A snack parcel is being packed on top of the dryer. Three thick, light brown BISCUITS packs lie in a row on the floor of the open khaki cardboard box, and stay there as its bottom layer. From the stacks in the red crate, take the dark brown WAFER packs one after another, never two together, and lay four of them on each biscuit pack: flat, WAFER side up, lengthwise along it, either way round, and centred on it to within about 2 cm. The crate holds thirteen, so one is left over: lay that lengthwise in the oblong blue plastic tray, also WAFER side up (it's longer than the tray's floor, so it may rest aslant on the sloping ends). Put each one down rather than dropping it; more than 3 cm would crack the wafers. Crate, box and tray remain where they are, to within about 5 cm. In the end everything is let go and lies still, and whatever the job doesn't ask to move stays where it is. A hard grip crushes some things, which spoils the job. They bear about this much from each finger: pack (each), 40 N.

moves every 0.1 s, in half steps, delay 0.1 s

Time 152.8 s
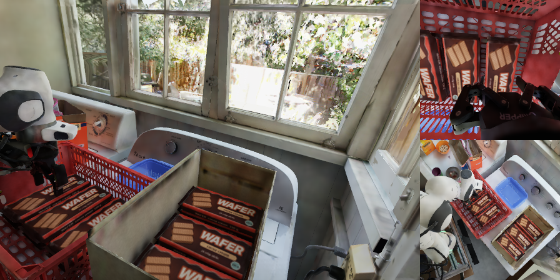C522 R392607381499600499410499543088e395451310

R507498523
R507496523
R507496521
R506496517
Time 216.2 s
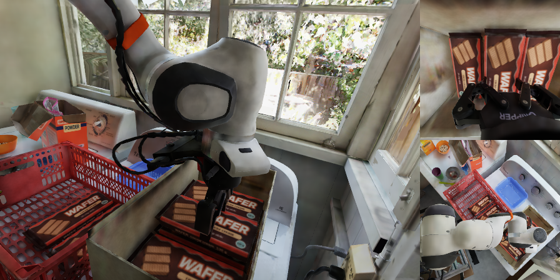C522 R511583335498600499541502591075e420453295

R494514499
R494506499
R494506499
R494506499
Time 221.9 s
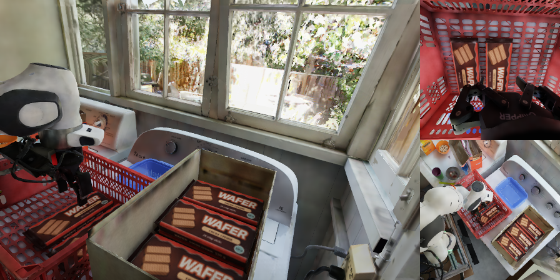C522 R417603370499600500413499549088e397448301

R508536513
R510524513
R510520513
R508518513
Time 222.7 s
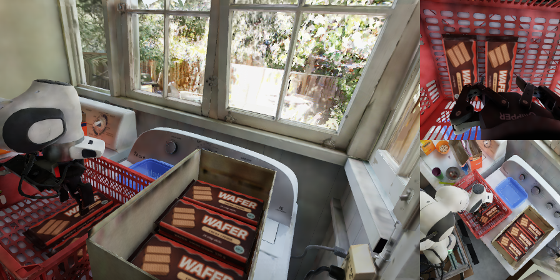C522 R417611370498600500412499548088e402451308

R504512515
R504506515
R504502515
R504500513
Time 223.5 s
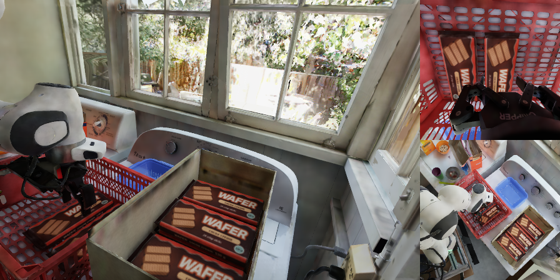C522 R417612371499600501413499549088e403453310

hold
hold
hold
hold
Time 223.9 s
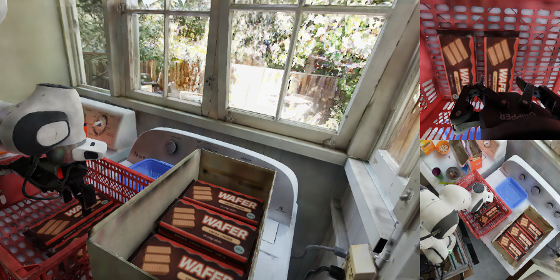C522 R417613372500600500413500549088e403453311

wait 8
R502504500
R502508502500496500500
R502516502
R502524502
R502528502
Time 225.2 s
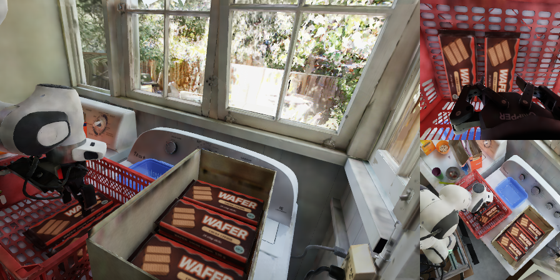C522 R417613371500600500412500548088e403453311

R500528504
R499524506
R499520508
R499516508
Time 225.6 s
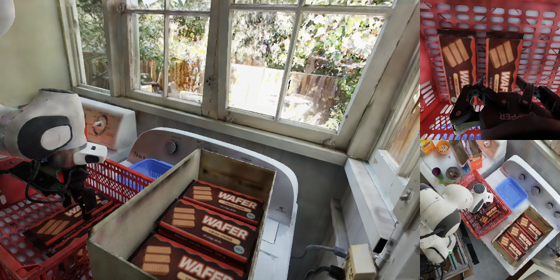C522 R418616370500600498412501547088e404454313

R499514508
R499512508
R499510508
R499510508
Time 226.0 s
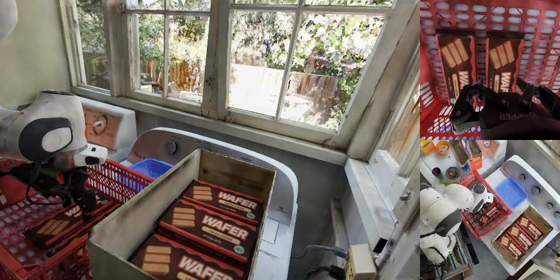C522 R418616370500600498412501547088e405455314

R499510508
R499508506502502498460
R500506504502502500460
R500482504500502500460
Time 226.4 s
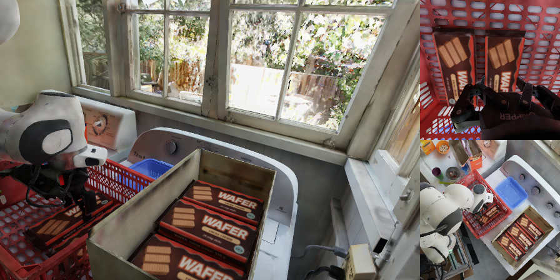C522 R417617371500600499412500548080e405455315

R500462502500500500460
R500418502500500500460
R500376498500500500460
R507336489
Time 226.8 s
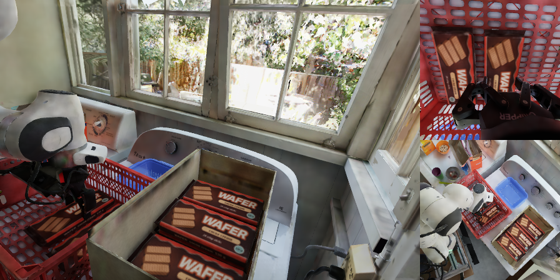C522 R417614373500600500413500549076e403454312

R508360483
R512352471
R517352458500506500490
R524342451498518502490
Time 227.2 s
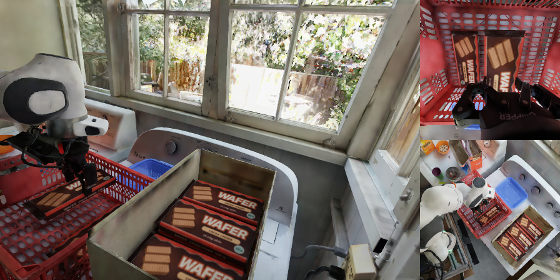C522 R419595374500600500413500550076e394447297

R537338444500532502490
R546340441500542500490
R558352437502550500490
R565366431502556502490
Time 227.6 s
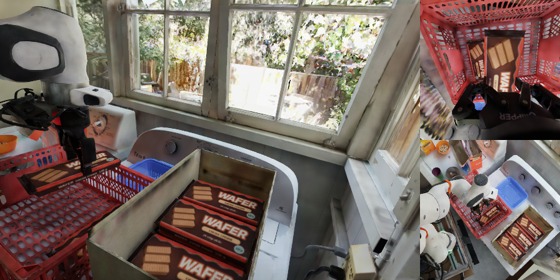C522 R426575369501600499422501563076e384444279

R575386427502558502490
R582400421501558504490
R579422427501552504490
R573438430500546504490
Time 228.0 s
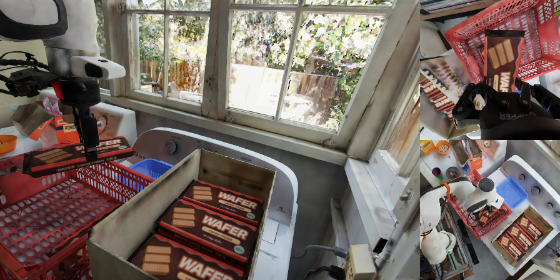C522 R439559359501600500443501582076e377445268

R566452438500542502490
R566462440498540502490
R568468440498538502490
R568470440498538502490
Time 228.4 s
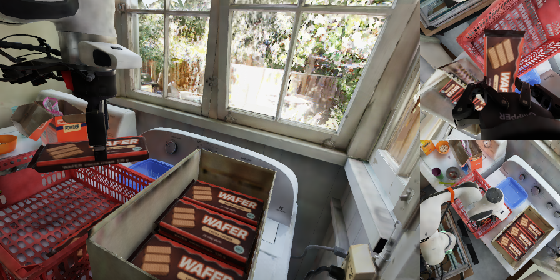C522 R450553351501600501463500593076e374446267

R572476438498538502490
R574480439498538502490
R574484441498536504490
R574488443498536504490
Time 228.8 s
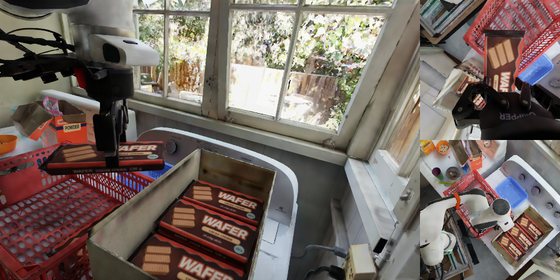C522 R462550342502600501483499598076e374446268

R576492443498538504490
R575494445498538504490
R577494445498538504490
R579494447498538504490
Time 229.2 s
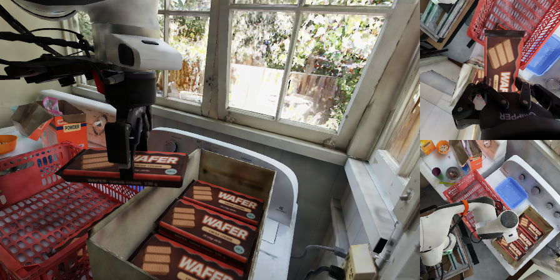C522 R474550334501600501502499600076e378445270

R579496449498536504490
R581498449498536504490
R583500448498536502490
R579500451498534502490
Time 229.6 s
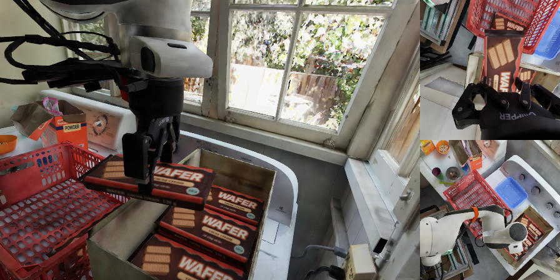C522 R485550325501600500522500598076e383444274

R561498465500526502490
R552500472500518502490
R545502479500512502490
R541502481500510500490
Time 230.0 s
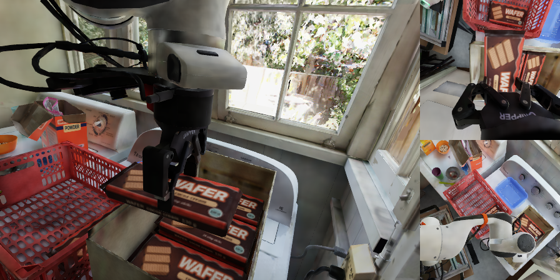C522 R494551319500600500535500594076e389444277

R536502482500508500490
R532502484
R524500489
R517502492
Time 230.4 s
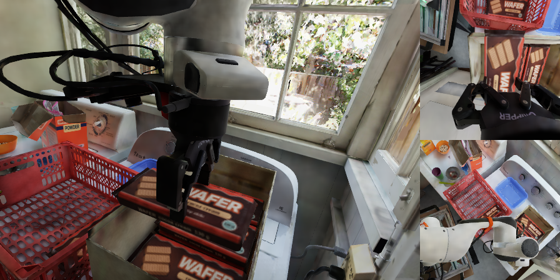C522 R499553316500600499539501592076e393444278

R513506496
R508508497
R509510495
R507510495
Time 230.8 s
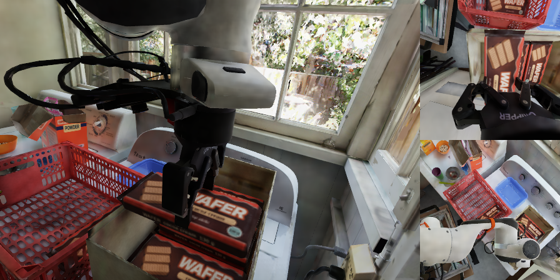C522 R501554315500600499540501592076e395444279

R504504497
R502500496
R502496498
R502494498
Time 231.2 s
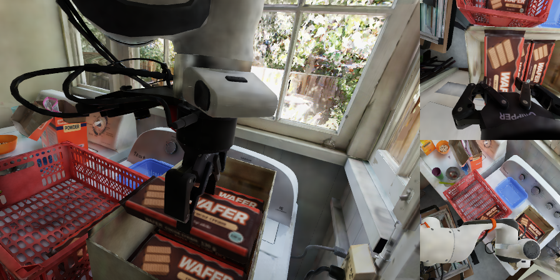C522 R501556315500600499540501591076e396445279

R500494498
R500494498
R500494500
R498494502
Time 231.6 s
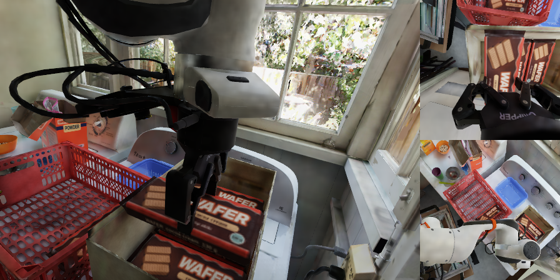C522 R502556315500600499540501592076e396445279

R498496504
R496498503
R496498503
R496498501
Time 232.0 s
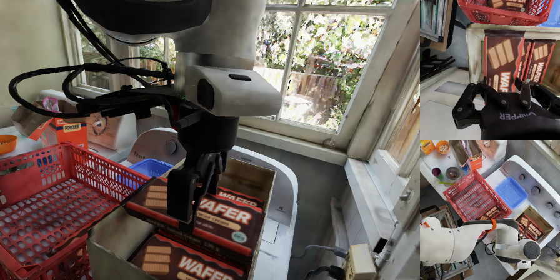C522 R502556315500600499539501592076e396445280

R496498501
R496498501
R496512503
R493526505
R498556504
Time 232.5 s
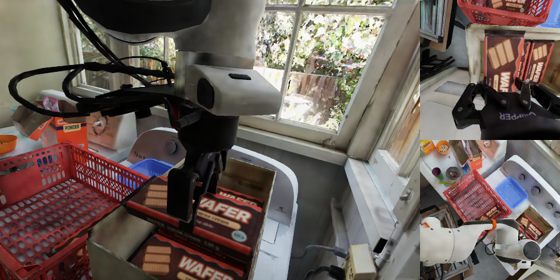C522 R502555315500600499539500592076e396445280

R501584504
R506576503
R504586499
R503590494
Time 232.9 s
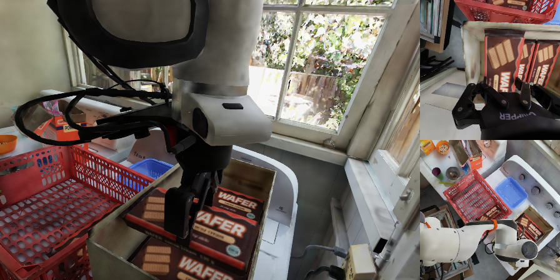C522 R501563315500600499539501592076e399445281

R501582492
R497586488
R496586487
R495576489
